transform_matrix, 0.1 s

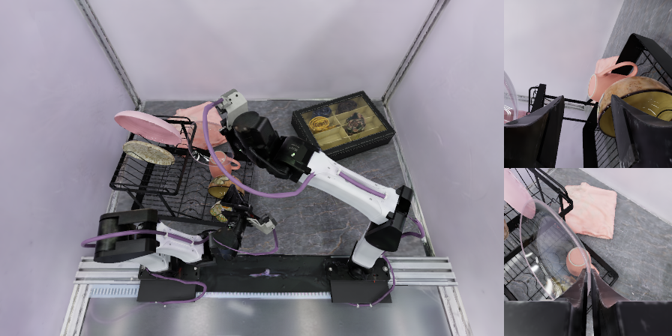R 290 89 367, 76 54 -35, 60 -80 6, 4. L 200 78 182, 96 -29 0, -10 -31 -95, 49. Camera -161 11 969, 50 2 -87, 1 -100 -2
right matrix: 0.243 0.597 0.764 0.290 0.254 -0.800 0.544 0.089 0.936 0.062 -0.347 0.367; gripper: 0.004
left matrix: -0.276 -0.098 0.956 0.200 -0.905 -0.308 -0.293 0.078 0.323 -0.946 -0.004 0.182; gripper: 0.049

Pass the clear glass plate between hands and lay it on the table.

right matrix: 0.348 0.593 0.726 0.304 0.300 -0.804 0.513 0.066 0.888 0.040 -0.458 0.350; gripper: 0.000
left matrix: -0.245 -0.015 0.969 0.205 -0.915 -0.327 -0.236 0.081 0.320 -0.945 0.066 0.214; gripper: 0.048
